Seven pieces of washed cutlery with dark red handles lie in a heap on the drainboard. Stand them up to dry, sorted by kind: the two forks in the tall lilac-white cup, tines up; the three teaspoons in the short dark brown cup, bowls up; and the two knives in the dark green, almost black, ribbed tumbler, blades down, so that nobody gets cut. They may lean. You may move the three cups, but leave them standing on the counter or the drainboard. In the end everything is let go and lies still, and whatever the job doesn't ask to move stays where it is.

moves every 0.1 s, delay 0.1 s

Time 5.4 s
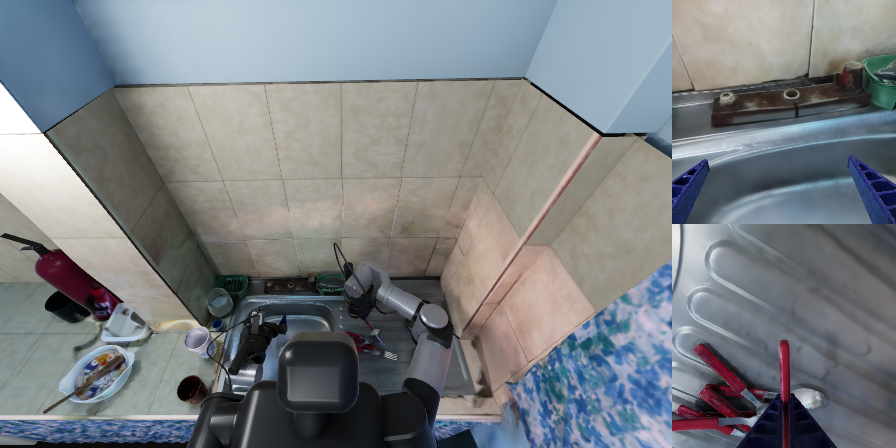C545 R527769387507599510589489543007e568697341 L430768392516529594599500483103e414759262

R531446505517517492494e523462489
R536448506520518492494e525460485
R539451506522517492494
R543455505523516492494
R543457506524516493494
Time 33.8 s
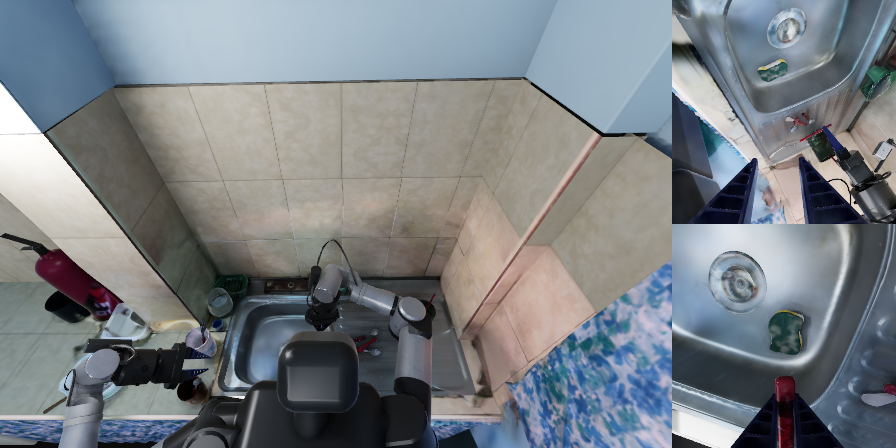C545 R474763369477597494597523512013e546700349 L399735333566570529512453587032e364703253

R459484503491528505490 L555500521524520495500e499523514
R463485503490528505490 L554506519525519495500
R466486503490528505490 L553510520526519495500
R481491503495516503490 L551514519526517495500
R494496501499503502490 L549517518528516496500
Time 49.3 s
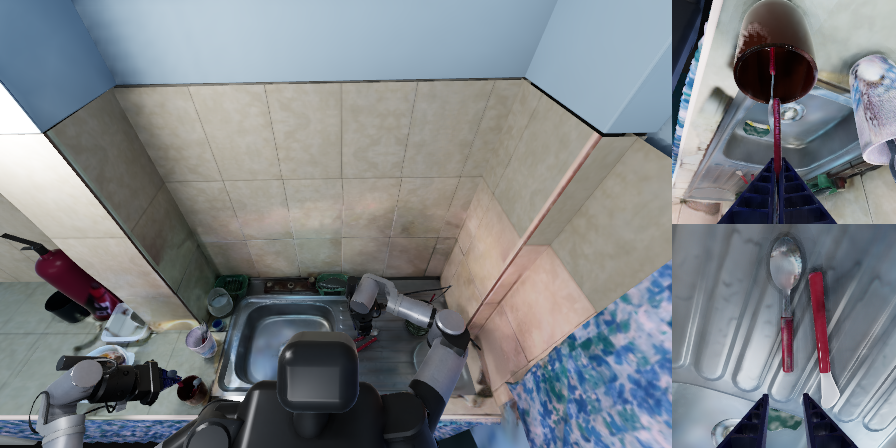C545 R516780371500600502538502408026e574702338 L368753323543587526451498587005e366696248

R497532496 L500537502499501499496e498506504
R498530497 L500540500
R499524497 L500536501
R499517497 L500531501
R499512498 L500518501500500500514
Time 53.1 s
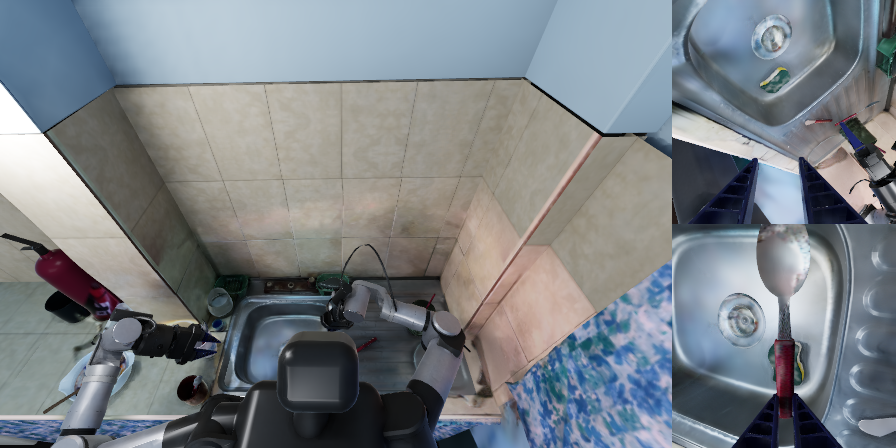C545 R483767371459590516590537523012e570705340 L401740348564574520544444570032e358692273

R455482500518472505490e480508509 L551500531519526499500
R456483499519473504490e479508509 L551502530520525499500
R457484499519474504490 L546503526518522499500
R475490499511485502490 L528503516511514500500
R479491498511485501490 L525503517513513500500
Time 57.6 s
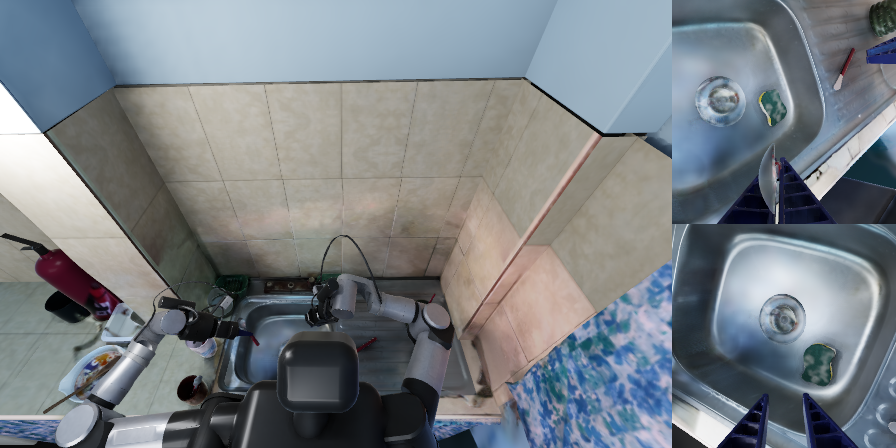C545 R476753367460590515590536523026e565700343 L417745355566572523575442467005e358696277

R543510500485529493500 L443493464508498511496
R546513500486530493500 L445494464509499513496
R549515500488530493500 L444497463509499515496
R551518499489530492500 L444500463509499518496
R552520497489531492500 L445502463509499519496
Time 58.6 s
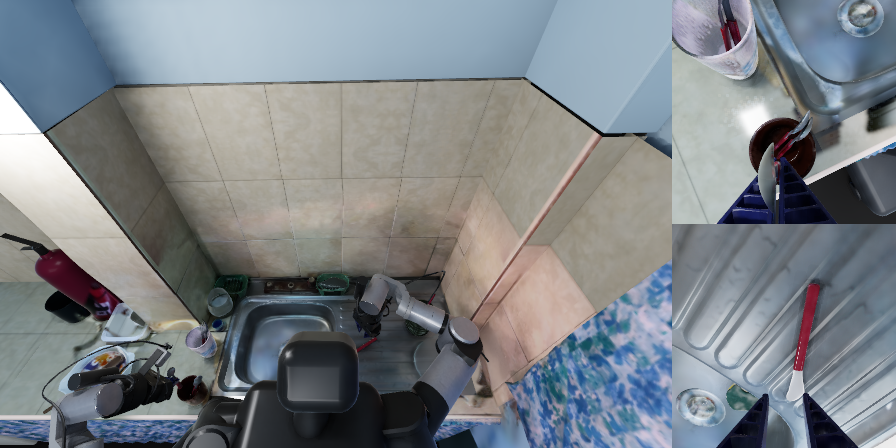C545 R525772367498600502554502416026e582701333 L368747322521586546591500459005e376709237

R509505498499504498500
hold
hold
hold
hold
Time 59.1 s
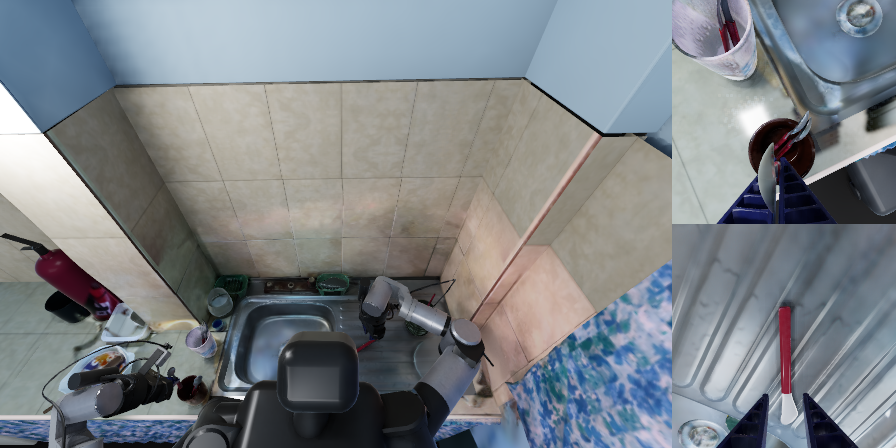C545 R527774367500600501551501414026e583702331 L368747322521586546591500459005e376710237

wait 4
R499506500 L500505499
R499511500 L500510499501501499496
R498522498 L502523499501502498496
R498530498 L502532500501502497496e508511495
R498532496 L503537499501502497496e509512495
R499529497 L501540498
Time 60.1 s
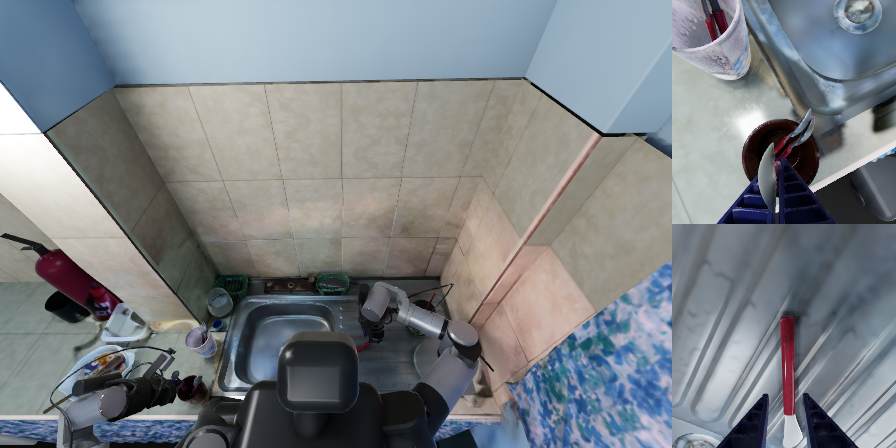C545 R527785367500600502551501414026e582706331 L368759322524585547590499455005e379713235

R499522498 L502536499
R499516498 L502531500
R499511498 L501519500500500500514
R499509498 L502508500500500500511
R500505499499500500474 L501502501500500500508
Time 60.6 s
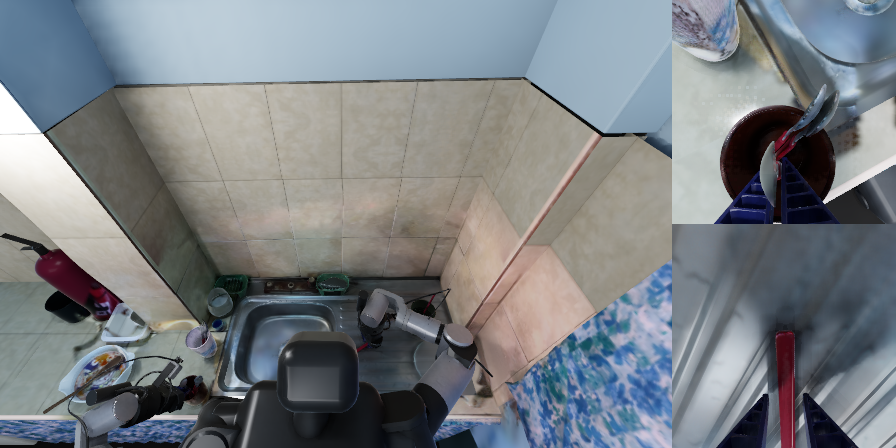C545 R526792366500600501551501414026e581710331 L368771321525585547590499456015e382718234

R500502500499500500474
R500501500500500500487
R500500500500500500490
R500500500500500500490
R500500500500500500490
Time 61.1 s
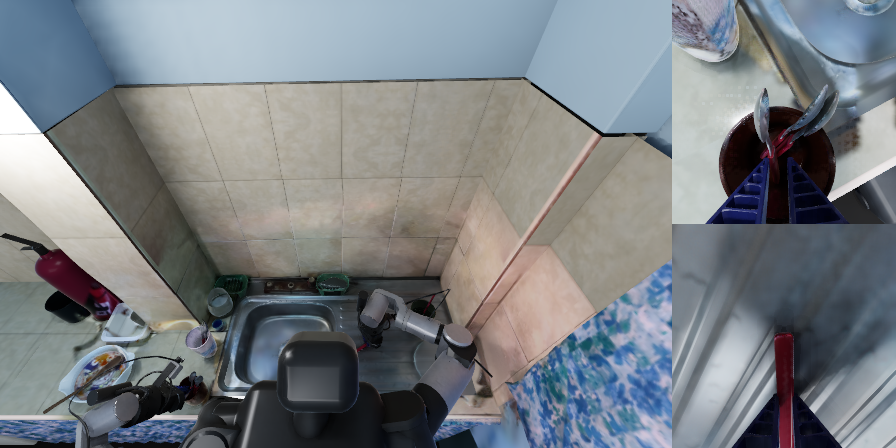C545 R526792366500600501551501414011e581710331 L368771322525585547590498456015e382718234

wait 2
R500497500 L499496498
R500494500 L498492497
R501482501 L496482493
R503471502501499499490 L494476490
R509457506505498496490 L492471489
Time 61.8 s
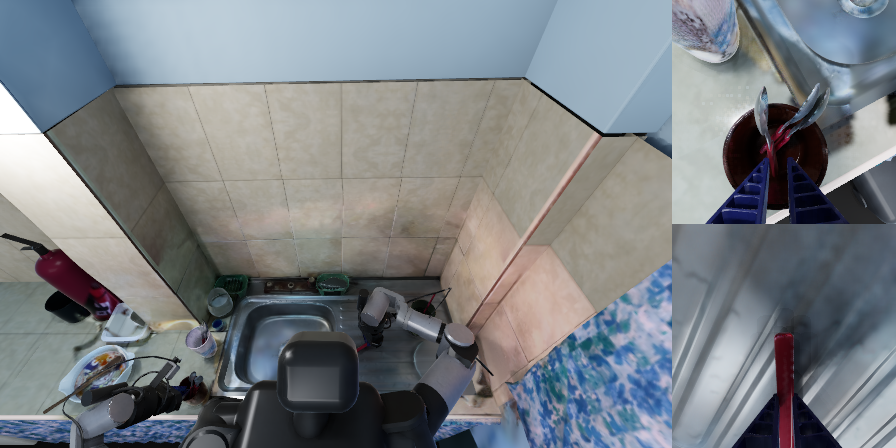C545 R528784366502600502551500414011e582705331 L367764319525585547589498455015e381715233

R514448508507498493490 L492468488
R520442512509497491490 L492464488
R525441514510497489490 L492461488
R531443516511497487490 L494477493
R534446516511496487490 L497493498
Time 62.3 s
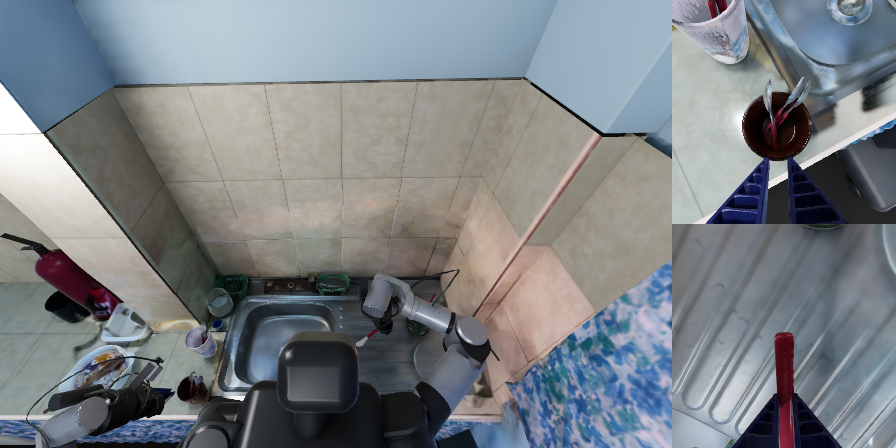C545 R542755372521596518556503417011e585690329 L364749314525585547590498456015e380708232

R538449518512496485490e506463490 Le501491497
R541452520514497484490e506464488 Le501490497
R546457520514497482490
R549461520513497481490
R552468521514497479490
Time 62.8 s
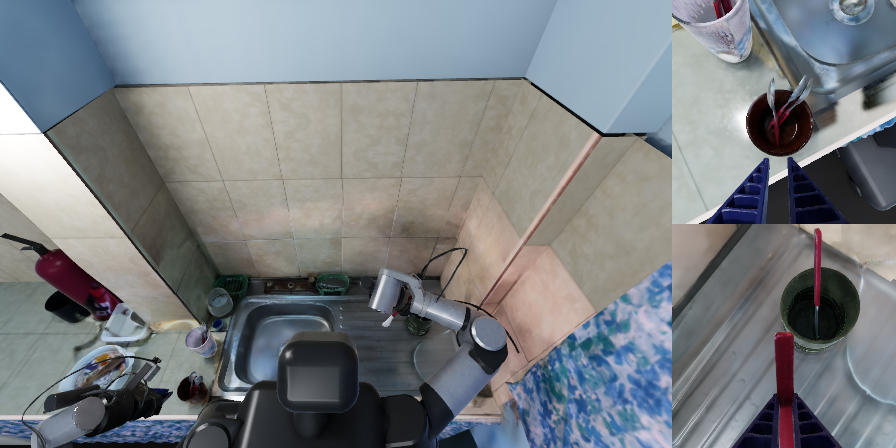C545 R566732384548577543562505422011e589678323 L364749314525585547590498456015e380706231

R554473522515497478490
R554484520515497476490e511495483
R555492521515497474490e510501486
R532499510507498485490
R509505499500500497490
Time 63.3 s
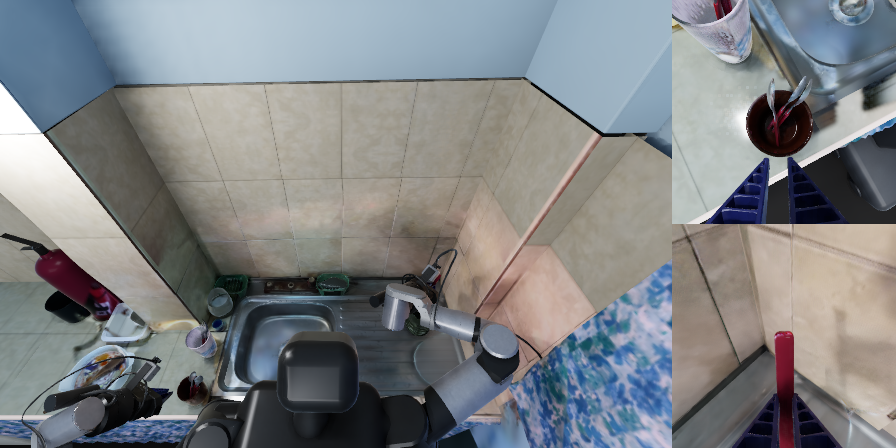C545 R589725393567545559566500425011e593676318 L364749314525585547590498456015e380706231

R499500500
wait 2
R498505499500498500490
R497510499499497500490
R495523498498496500490
R493532499499495500490
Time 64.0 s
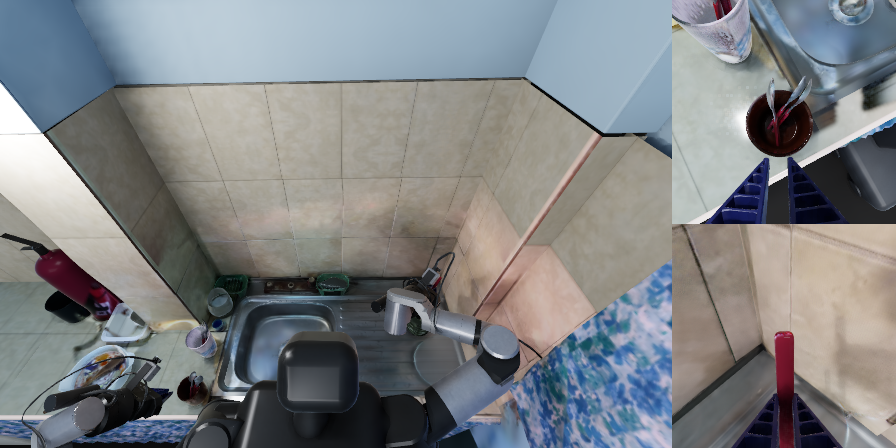C545 R587729393565545562569500428012e594679318 L364749314525585547590498456015e380706231

R493543497498496500490
R494547496
R495548496
R497546496
R498539496
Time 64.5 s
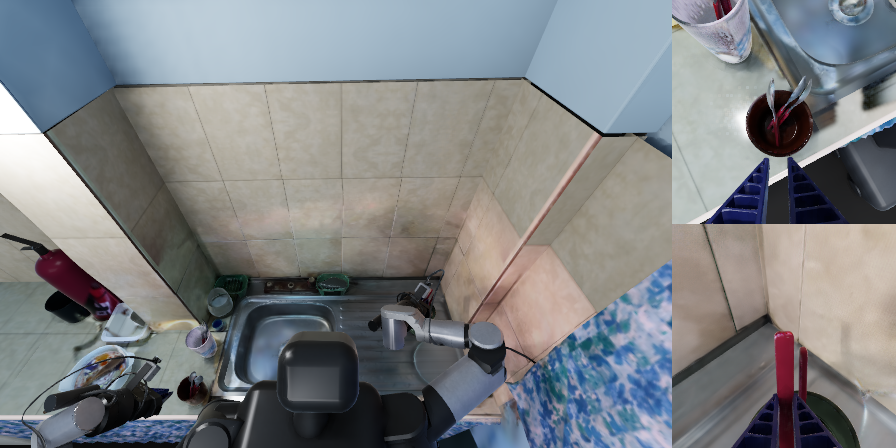C545 R584752392562545564572500430012e592687321 L364749314525585547590498456015e380706231

R498534497
R499519499500499500514
R500508499499499500511
R501501500500500500508
hold
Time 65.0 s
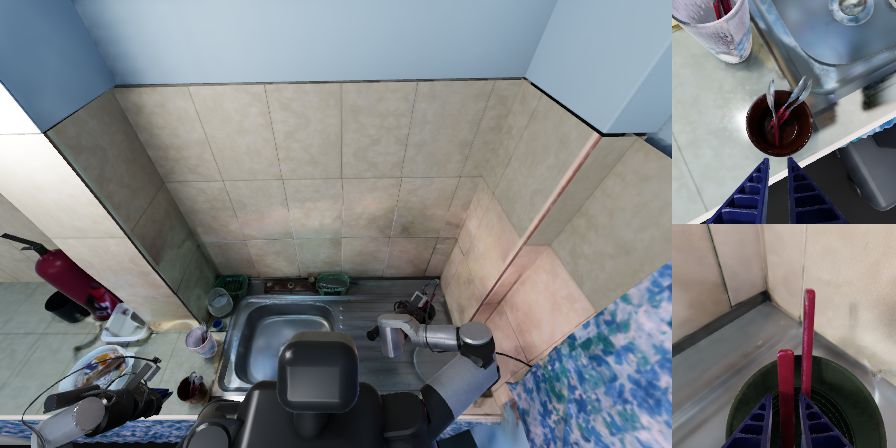C545 R583761392561546564572500431021e591693324 L364749314525585547590498456015e380706231

Re498496503
Re498496503
hold
hold
hold
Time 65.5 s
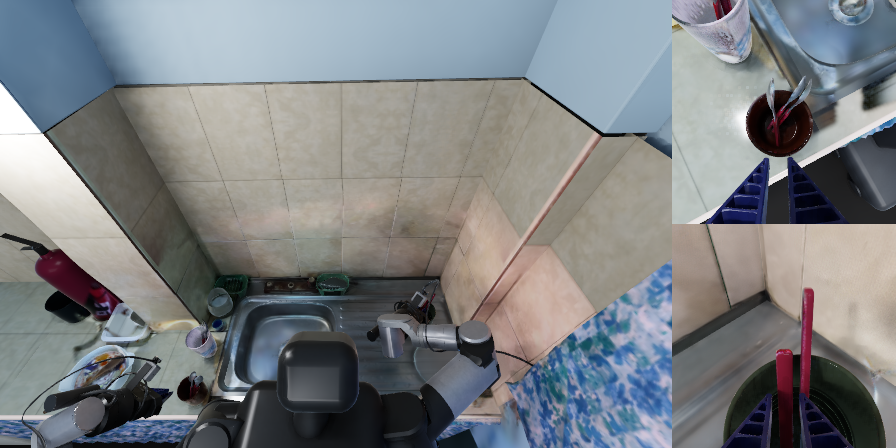C545 R583761391562546564572499431021e591692324 L364749314525585547590498456015e380706231

R497497497
R494494494
R488487490
R484481487
R481476485
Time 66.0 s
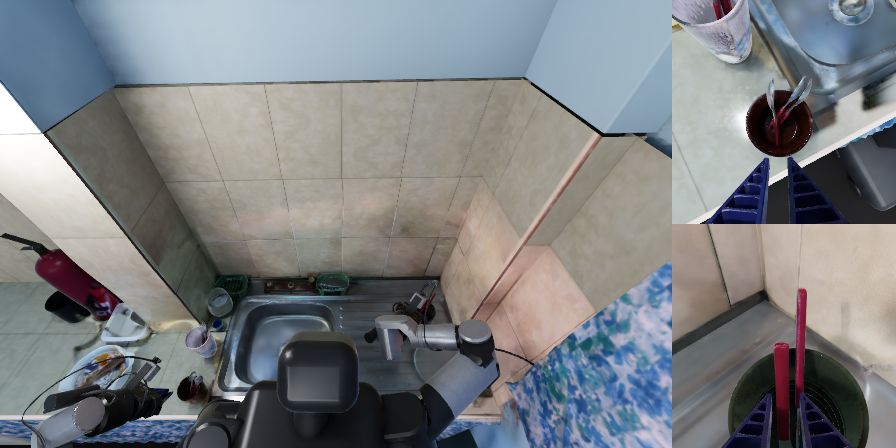C545 R579755386562546563572499430021e589687325 L364749314525585547590498456015e380706231

R480473484
R480467484e485461511
R481464485
R489475494
R496491499
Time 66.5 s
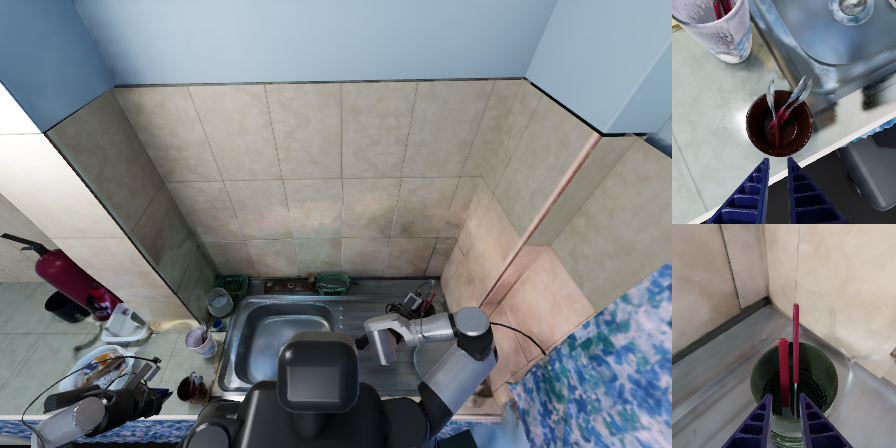C545 R571742380562546564572500431021e585677328 L364749314525585547590498456015e380706231

hold
hold
hold
hold
hold
hold
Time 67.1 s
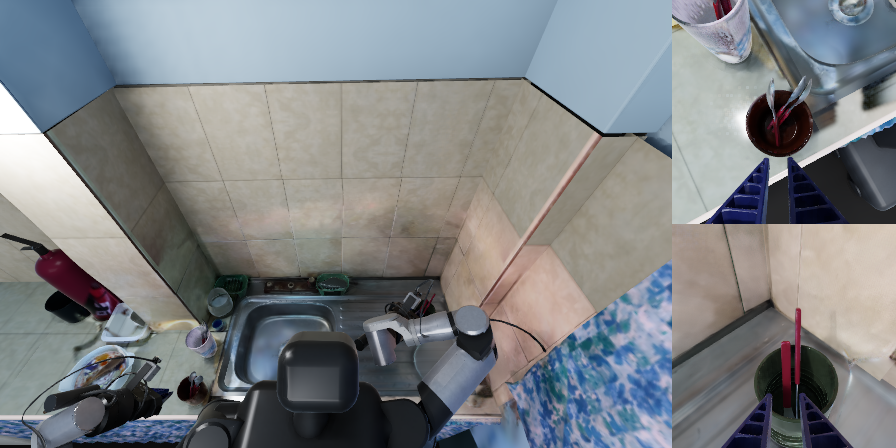C545 R571742379562546564572500431021e584675328 L364749314525585547590498456015e380706231

hold
hold
hold
hold
hold
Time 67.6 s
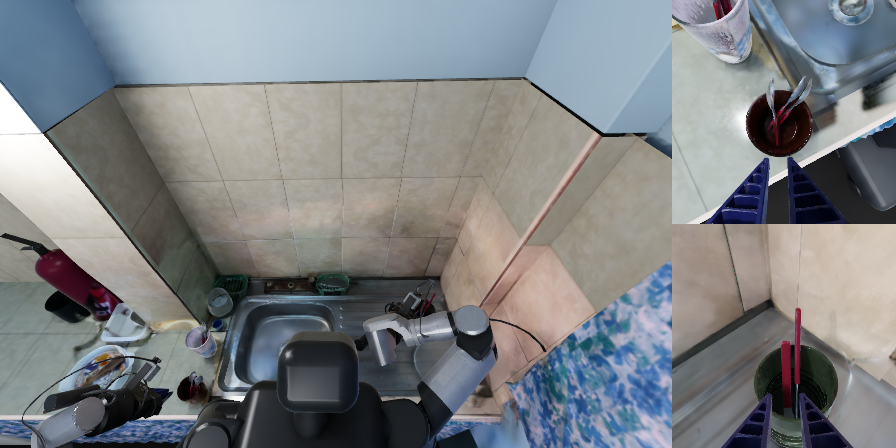C545 R571742379562546564572500431021e584675328 L364749314525585547590498456015e380706231

hold
hold
hold
hold
hold
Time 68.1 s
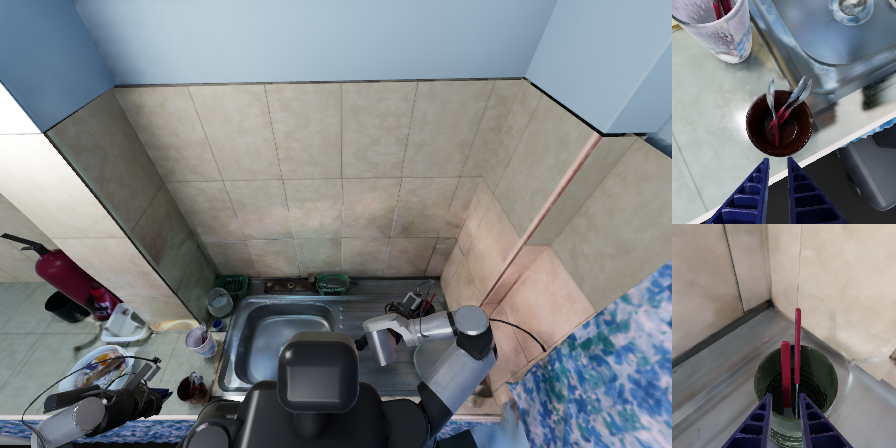C545 R571742379562546564572500431021e584675328 L364749314525585547590498456015e380706231

done
